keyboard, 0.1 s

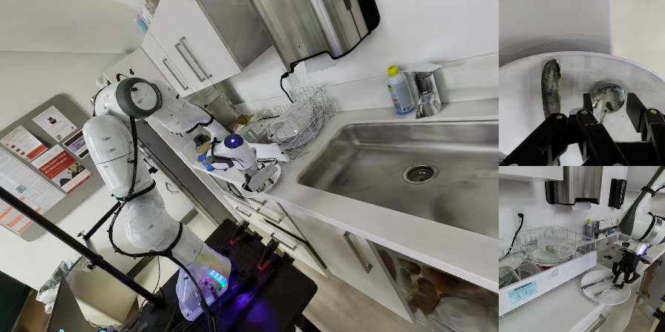R -321 586 923, -21 91 37, -87 0 -49, 40. Camera 615, -28 43 86, 84 55 0

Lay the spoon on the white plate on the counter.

> f1 z8
